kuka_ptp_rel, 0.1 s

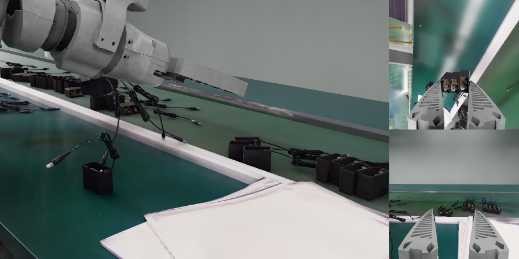R joints -128 3 8 -164 5 -17 6, 342 -248 184, 93 3 -36, 3 -100 0, 119. L joints -79 49 139 -122 87 -48 23, 361 110 146, -11 -32 -94, 91 34 -22, 82. Camera -120 -776 303, 61 74 -26, 77 -64 0

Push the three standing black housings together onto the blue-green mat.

L: PTP_REL {A1 0.82, A2 0.46, A3 0.94, A4 0.18, A5 4.00, A6 1.52, A7 2.24}
L: GRIP(66.0)
